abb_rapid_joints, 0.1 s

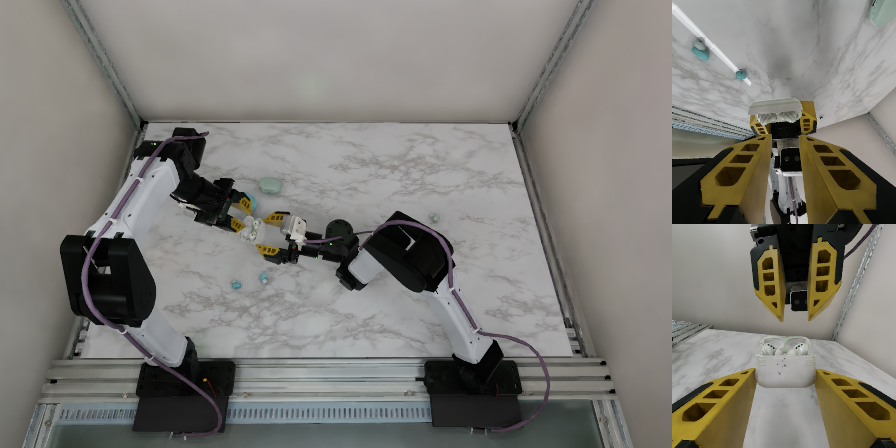R joints 49 134 58 81 -31 -9, 298 155 115, 20 98 8, 96 -21 20, 58. L joints -3 96 81 -72 33 -71, 305 188 172, 1 -56 -83, 91 -34 24, 27. Camera -164 1 956, 50 -1 -86, -1 -100 1
T_ROB_R: MoveAbsJ [49.1,133.6,57.7,80.9,-30.5,-9.3], vmax, fine, tool0;
T_ROB_R: g_MoveTo 58.1;
T_ROB_L: MoveAbsJ [-3.3,95.7,81.4,-71.7,33.4,-71.2], vmax, fine, tool0;
T_ROB_L: g_MoveTo 26.8;

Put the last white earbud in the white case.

T_ROB_R: MoveAbsJ [48.8,133.6,57.7,81.0,-30.7,-9.2], vmax, fine, tool0;
T_ROB_R: g_MoveTo 47.3;
T_ROB_L: MoveAbsJ [-3.2,94.9,81.0,-71.2,33.5,-71.5], vmax, fine, tool0;
T_ROB_L: g_MoveTo 26.2;
